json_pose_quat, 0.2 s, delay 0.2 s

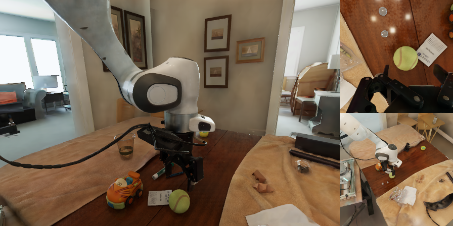R 486 -134 91, -5 0 -100, 0 100 0, 88. Camera 187 -438 419, 64 72 -26, 75 -67 -2
{"arm": {"position": [0.486, -0.134, 0.091], "rotation": [0.023, 0.001, -1.000, 0.002], "gripper": 0.088}}

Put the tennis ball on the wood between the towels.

{"arm": {"position": [0.489, -0.137, 0.083], "rotation": [0.016, 0.005, -1.000, -0.002]}}
